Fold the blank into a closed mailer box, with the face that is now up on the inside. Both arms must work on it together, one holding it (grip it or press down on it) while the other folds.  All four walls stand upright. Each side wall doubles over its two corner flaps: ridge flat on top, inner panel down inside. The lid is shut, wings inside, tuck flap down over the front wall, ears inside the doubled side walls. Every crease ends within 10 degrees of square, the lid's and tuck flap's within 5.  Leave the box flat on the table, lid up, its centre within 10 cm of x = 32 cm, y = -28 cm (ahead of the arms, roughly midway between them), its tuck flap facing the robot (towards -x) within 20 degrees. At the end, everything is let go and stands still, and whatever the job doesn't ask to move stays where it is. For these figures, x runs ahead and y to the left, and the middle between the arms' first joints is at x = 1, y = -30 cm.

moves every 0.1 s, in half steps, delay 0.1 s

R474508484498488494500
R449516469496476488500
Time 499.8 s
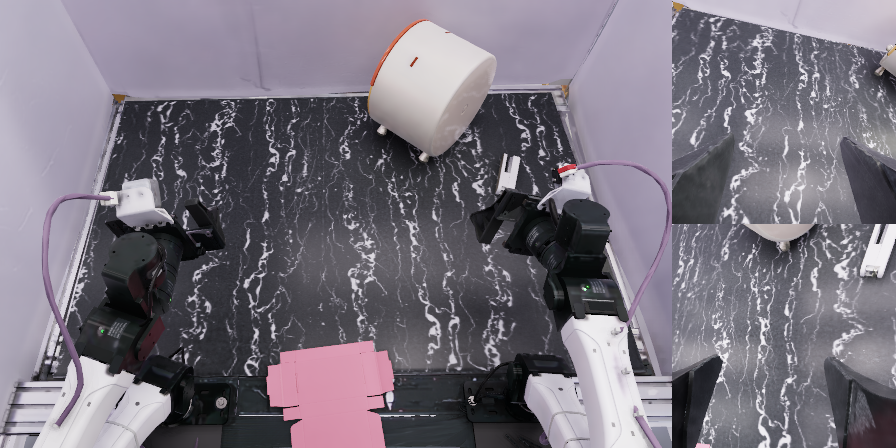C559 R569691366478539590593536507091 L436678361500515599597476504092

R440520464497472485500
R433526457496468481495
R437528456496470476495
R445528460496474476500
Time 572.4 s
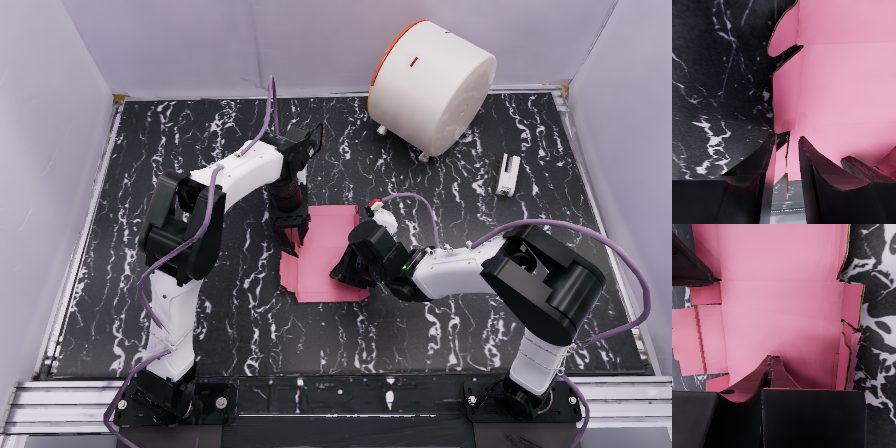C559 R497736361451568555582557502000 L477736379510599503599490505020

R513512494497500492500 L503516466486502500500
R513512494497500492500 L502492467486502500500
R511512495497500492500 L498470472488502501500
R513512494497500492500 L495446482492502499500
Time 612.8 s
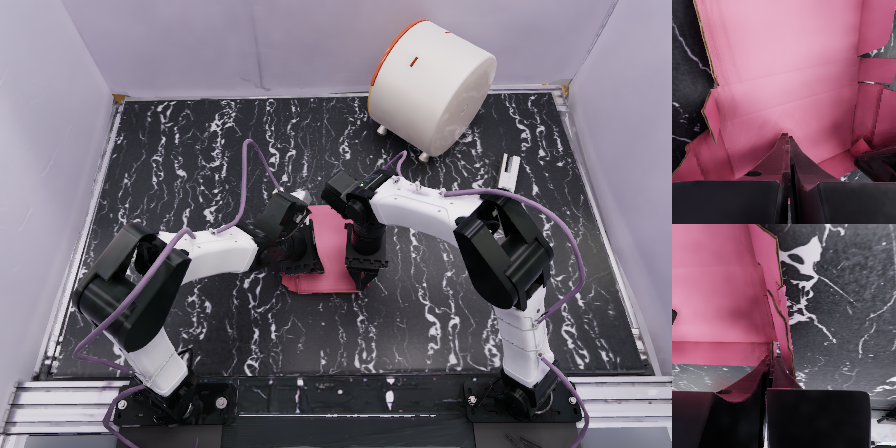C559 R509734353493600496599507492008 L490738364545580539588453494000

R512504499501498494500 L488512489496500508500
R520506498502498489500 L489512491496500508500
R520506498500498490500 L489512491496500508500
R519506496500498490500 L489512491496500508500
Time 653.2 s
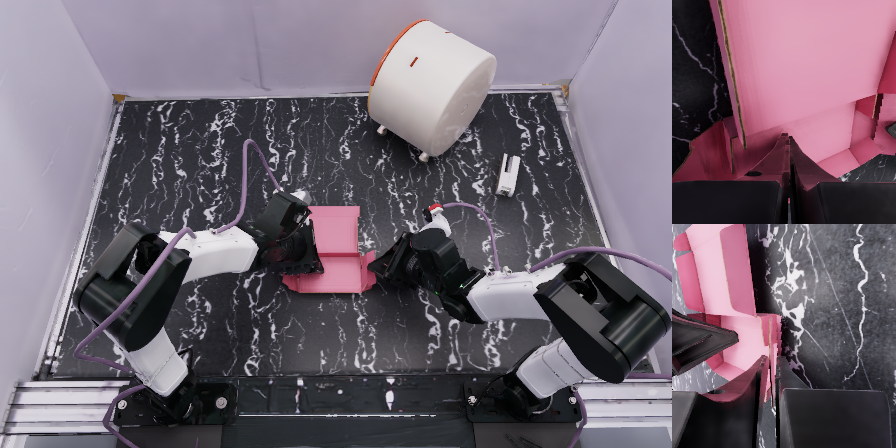C559 R517731362449555566572569499006 L490738364545580539588453494000

L486512490496500508500
L486512490496500508500
L488512489496500508500
L488512489496500508500
R503504498502500489500 L486512490496500508500
R508510497501500477500 L486512490496500508500
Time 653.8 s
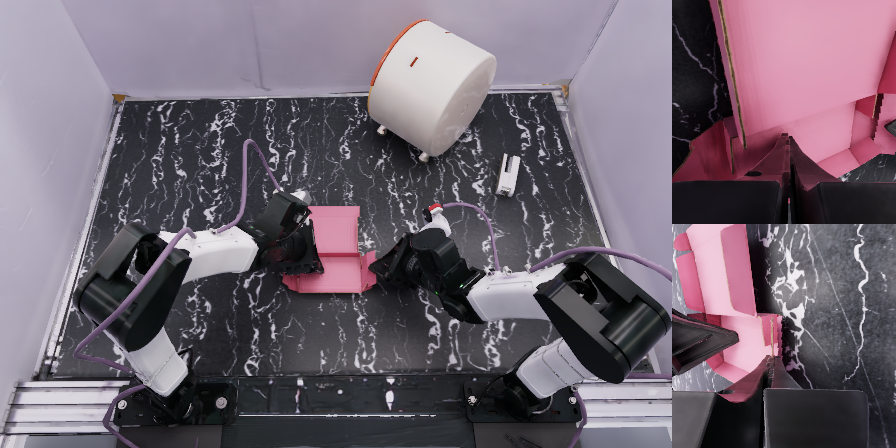C559 R517731362449555566572569499001 L490738364545580539588453494000

R510510498502500467500 L488512489496500508500
R514510495501502460500 L486512490496500508500
R515510494501502456500 L486512490496500508500
R518510495500502454500 L486512490496500508500
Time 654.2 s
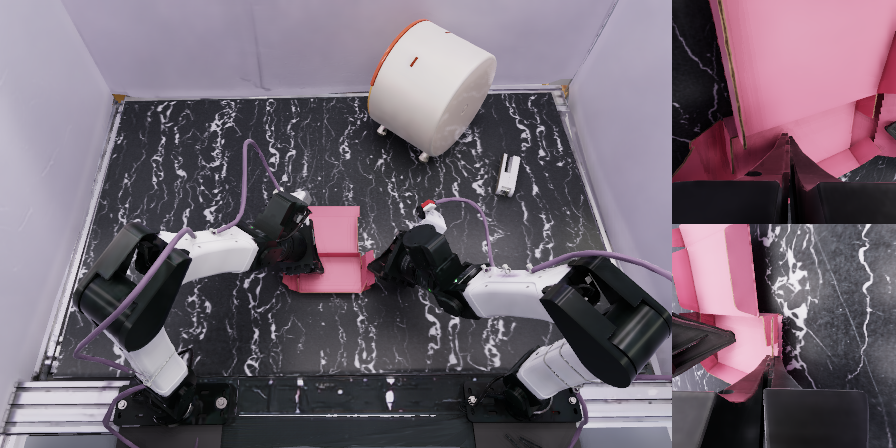C559 R516730362454559566579561500001 L490738364545580539588453494000

R520512493500502451500 L488512489496500508500
R520512493499502450500 L488512489496500508500
R518512495499502450500 L486512490496500508500
R515512497499502450500 L486512490496500508500
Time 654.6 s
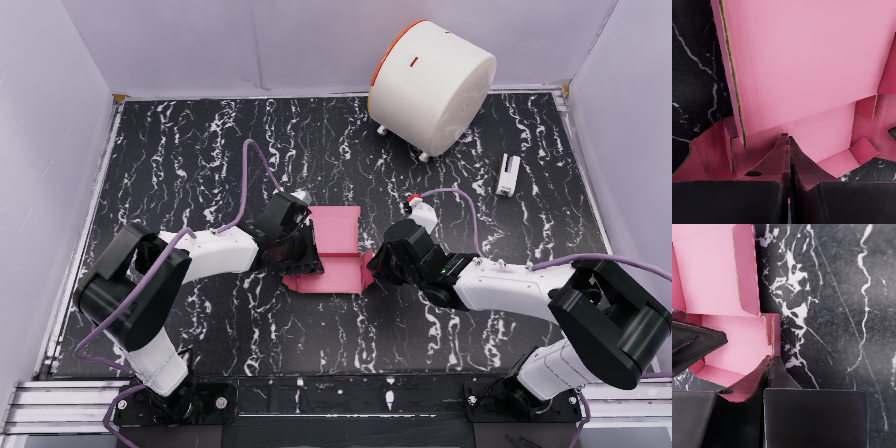C559 R516728362465566566589547500001 L490738364546580539588453494000

R512510496500502451500 L486512490496500508500
R512508496500502451500 L486512490496500508500
R512508496501502448500 L486512490496500508500
R510506498501502448500 L486512490496500508500
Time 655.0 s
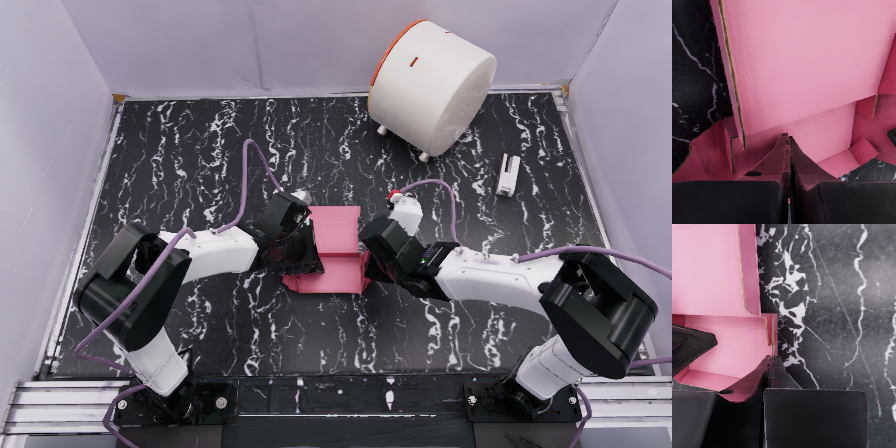C559 R514727362478572566596529500001 L490738364546580539588453494000

R509506499501502460500 L486512490496500508500
R510506500501502470500 L486512490496500508500
R508504501501502480500 L486512490496500508500
R501502502501502484500 L486512490496500508500
